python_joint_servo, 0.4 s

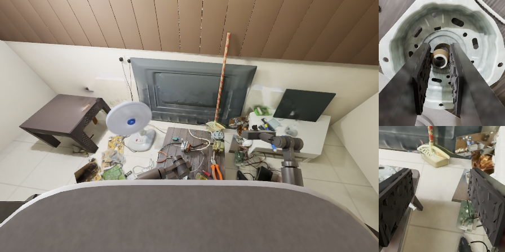R joints 112 -76 -85 -87 17 65 -7, 599 -419 260, 71 2 -70, 2 -100 -1, 43. L joints -98 -107 150 -61 1 80 -92, 341 61 33, -1 0 -100, 50 -87 -1, 15. Torso joints 137. Base. Camera 60 -4 998, 62 0 -78, 0 -100 0
right.servo_j([1.950, -1.333, -1.485, -1.514, 0.304, 1.130, -0.129])
right.gripper.move(0.043)
left.servo_j([-1.706, -1.871, 2.620, -1.064, 0.021, 1.400, -1.601])
left.gripper.move(0.015)
torso.move(0.137)
base.move(0.000, 0.000, 0.000)

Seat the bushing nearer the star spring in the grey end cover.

right.gripper.move(0.042)
left.servo_j([-1.709, -1.881, 2.620, -1.042, 0.023, 1.388, -1.602])
left.gripper.move(0.011)
